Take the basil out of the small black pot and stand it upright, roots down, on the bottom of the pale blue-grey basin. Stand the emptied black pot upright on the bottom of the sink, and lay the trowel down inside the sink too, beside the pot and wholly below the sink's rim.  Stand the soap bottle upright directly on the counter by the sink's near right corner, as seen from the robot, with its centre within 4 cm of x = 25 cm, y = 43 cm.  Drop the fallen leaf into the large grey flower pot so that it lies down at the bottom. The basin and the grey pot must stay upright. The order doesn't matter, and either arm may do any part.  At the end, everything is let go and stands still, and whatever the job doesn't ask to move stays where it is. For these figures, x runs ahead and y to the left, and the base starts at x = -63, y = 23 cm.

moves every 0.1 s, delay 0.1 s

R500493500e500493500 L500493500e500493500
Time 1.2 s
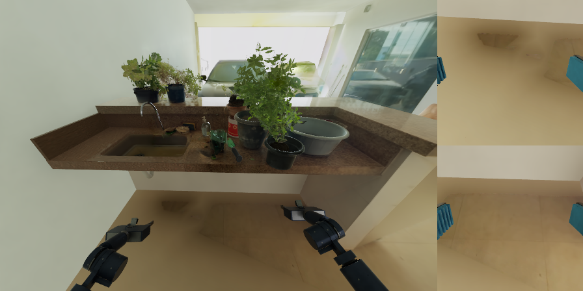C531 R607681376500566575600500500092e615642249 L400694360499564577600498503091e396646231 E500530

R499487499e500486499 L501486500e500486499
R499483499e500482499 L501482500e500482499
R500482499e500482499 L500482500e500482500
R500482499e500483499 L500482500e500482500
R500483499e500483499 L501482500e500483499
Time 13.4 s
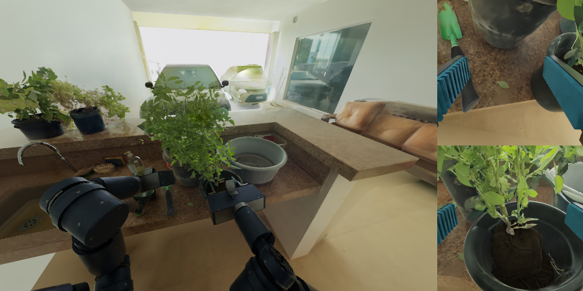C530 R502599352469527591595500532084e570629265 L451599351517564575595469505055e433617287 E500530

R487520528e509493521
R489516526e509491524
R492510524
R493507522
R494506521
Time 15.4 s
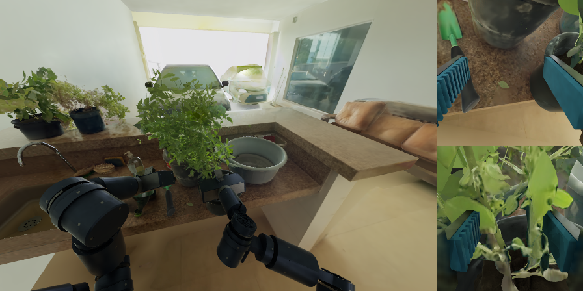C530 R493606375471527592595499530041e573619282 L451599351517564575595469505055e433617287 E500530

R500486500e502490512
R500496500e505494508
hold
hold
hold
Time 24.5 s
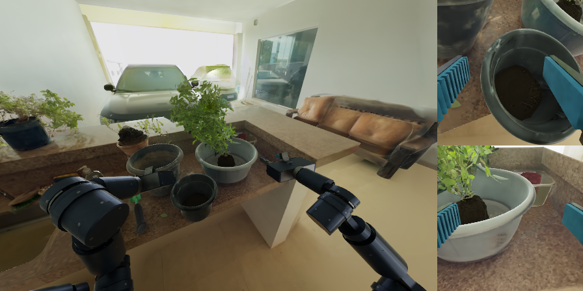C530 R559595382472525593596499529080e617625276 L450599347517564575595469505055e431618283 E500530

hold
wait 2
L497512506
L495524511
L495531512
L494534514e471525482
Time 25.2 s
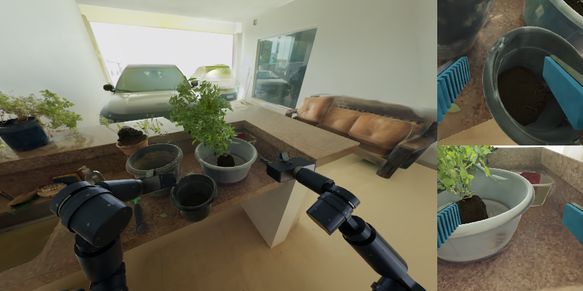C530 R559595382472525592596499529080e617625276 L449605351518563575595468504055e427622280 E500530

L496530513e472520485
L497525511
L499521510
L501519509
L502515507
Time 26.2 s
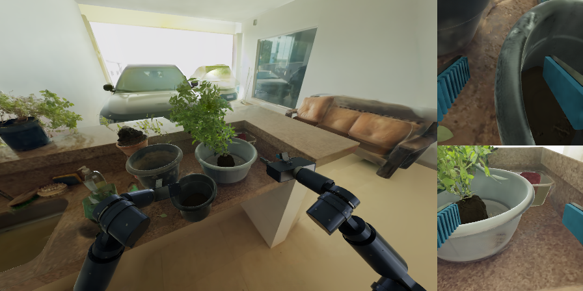C530 R559595382472525592596499529080e617625276 L448626360518563575595469504046e415633270 E500530

L500500500500500500463
L500500500500500500480
L500500500500500500482
L500499500500500500482
L500499500500500500482
L500490500
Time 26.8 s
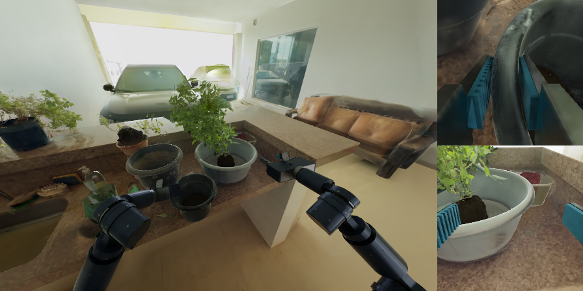C530 R559595382472525592596499529080e617625276 L448626360518563576595468504018e415633270 E500530

L500481500
L500477500
L500477500
L501486501
L501495501
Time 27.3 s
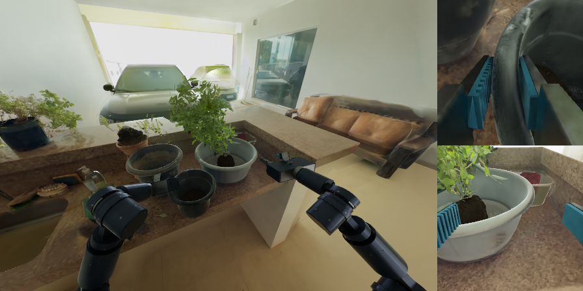C530 R559595382472525592596499529080e617625276 L448618360517564575595469504018e417629275 E500530

Le496499502
Le495499502
hold
hold
hold
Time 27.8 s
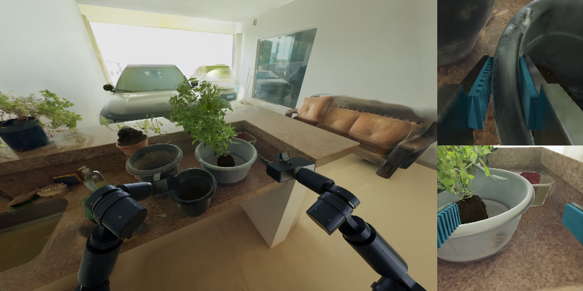C530 R559595382472525592596499529080e617625276 L448617360517564575595469504018e417629276 E500530

hold
hold
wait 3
L496494494500506500490
L492489489500511500490
L487482483500517500490
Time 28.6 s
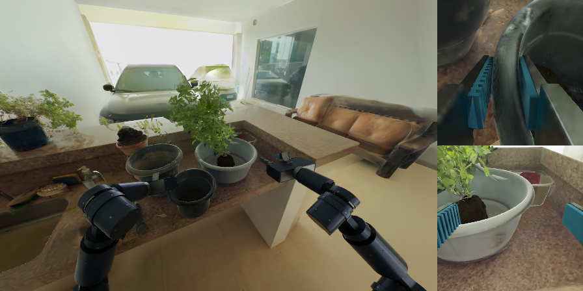C530 R559595382472525592596499529080e617625276 L447615358522564574595469498018e415628278 E500530

L484476477500523500490
L475471476500523500490
L470466476500523500490
L460462481500518499490
L454460485500513499490
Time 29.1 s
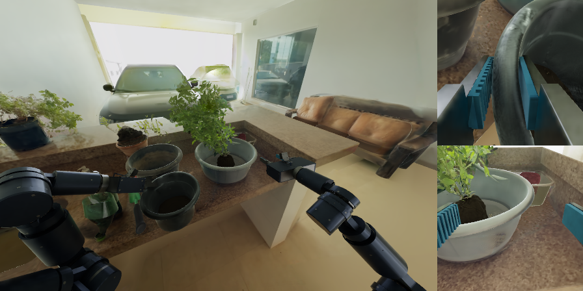C530 R559595382472525592596499529080e617625276 L434601346550564559587468461018e402618289 E500530

L452459488501510500490e444461522
L452461489501509500490e435463513
L447466488501506501490
L444470488500503500490
L442477488500499500490e442477486
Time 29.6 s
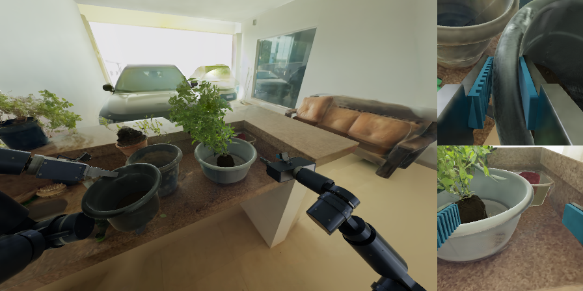C530 R559595382472525592596499529080e617625276 L407582339559564550579468447018e377599297 E500530

L440483489501495500490e444484478
L439491489500491500490
L437495489500489501490
L439497489500489501490e457496465
L438498489500488500490e456497458
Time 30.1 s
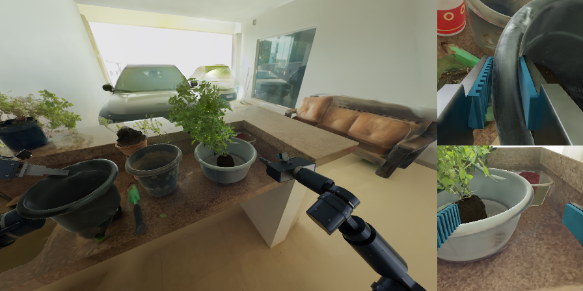C530 R559595382472525592596499529080e617625276 L374575333552563558585469458018e352591287 E500530

L437499488500487500490
L437500487499486500490
L438503486499485500490e474498462
L439505485500485500490e476502459
L439511483499483501490
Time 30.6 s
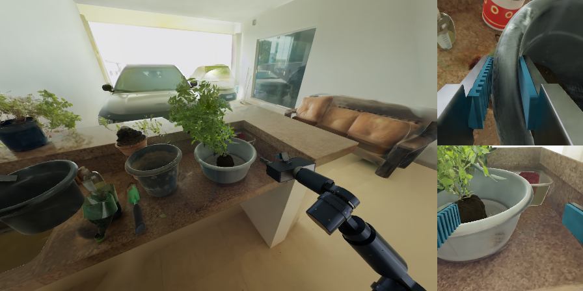C530 R558595382472526592596499529080e617625276 L340576326536563569593469481018e335590268 E500530

L441513483500482500490
L442516481500481500490e493511471
L443519479499480500490e494513470
L444523478499480500490
L444522478500480500490
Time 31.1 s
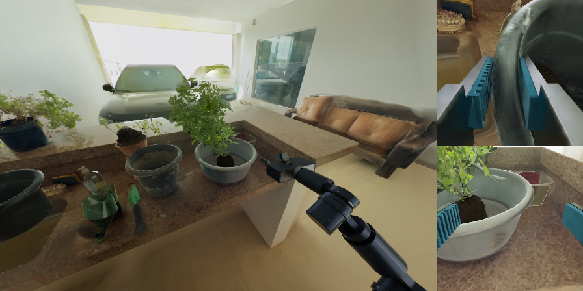C530 R559595382472526592596499529080e617625276 L308584316509563577594469514018e331595254 E500530

L444522478500480500490
L445523479500479500490e503513485
L445522478499479500490e503512486
L445523477499480500490
L446523477500481500490
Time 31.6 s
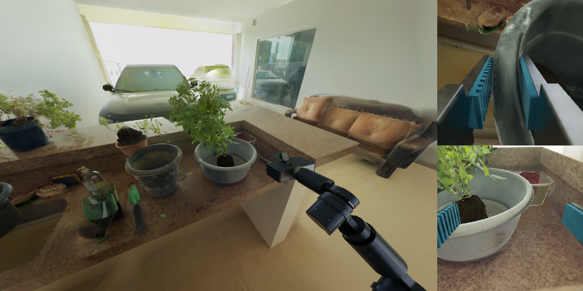C530 R559595382472526592596499529080e617625276 L278596305479563575581469550018e333602248 E500530

L447523476500481500490
L447525475500482500490
L448525474499483500490
L449525473499484499490
L450526473500484500490
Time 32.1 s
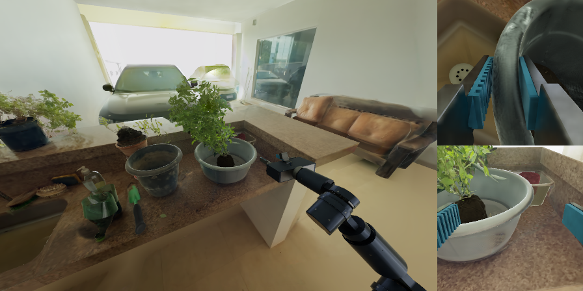C530 R559596382472526592596499529080e617625276 L249610292455564563559468574018e334605245 E500530

L450526472500485501490
L450527472500485500490
L458529476500487500490
L465532481500490500490
L478536489500494500490
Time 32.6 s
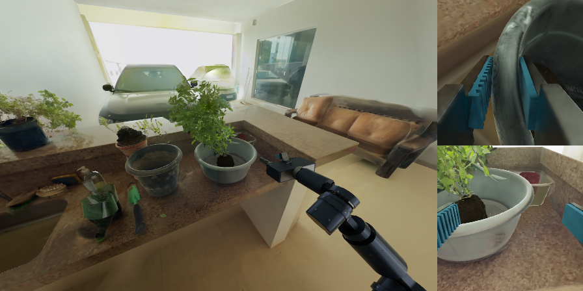C530 R559596382472526592596499529080e617625276 L223625278440564549537468587018e333604243 E500530

L489537495500497500490
L495536498
L499535500
L500524501
L500515501
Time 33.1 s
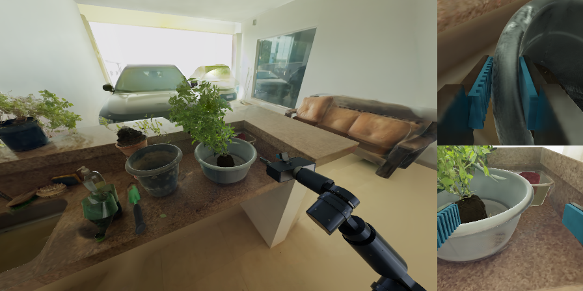C530 R559596382472526592596499529080e617625276 L218644276438564546533468589018e334606243 E500530

L499511500
L500511500
L500510500
L500510500
L500511500
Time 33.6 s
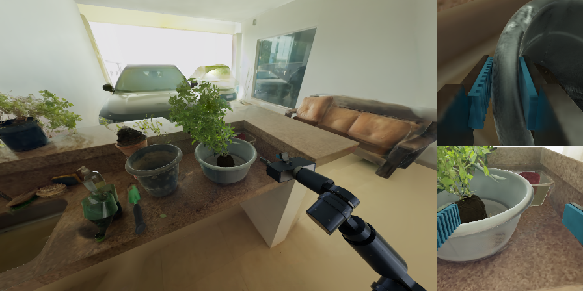C530 R559596382472526592596499529080e617625276 L218651276438564546533468589018e335607243 E500530

L500511500
L500506500
hold
hold
hold
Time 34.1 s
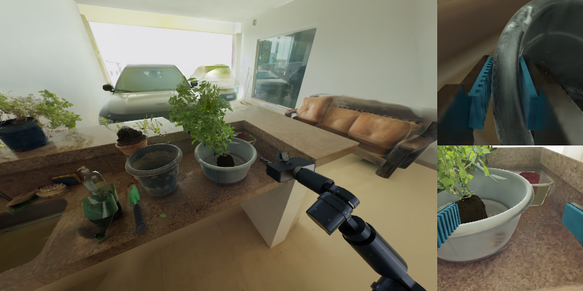C530 R559596382472526592596499529080e617625276 L218653276438563546533468589018e335607242 E500530

L500499500499500500525
L500499500499500500525
L500500500500500500515
hold
hold
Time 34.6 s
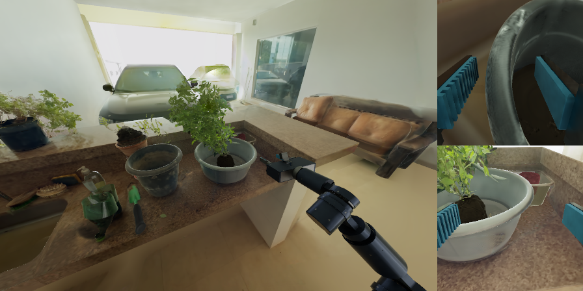C530 R559596382472526592596499529080e617625276 L218654276438563546533469589043e335608242 E500530

hold
L504489497
L508478494
L512475495499502500500
L514474497499503500500
L523470504496509501500
L532467510493514502500
